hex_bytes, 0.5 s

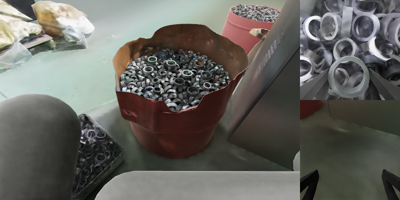R 532 768 129, 14 37 92, 99 -5 -12, 89. L -420 698 360, -6 90 44, 99 1 12, 53. Base. Camera 851, 0 72 69, 100 0 0

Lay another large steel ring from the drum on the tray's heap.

8008008008008008000237AD8008A1800800800944800800800
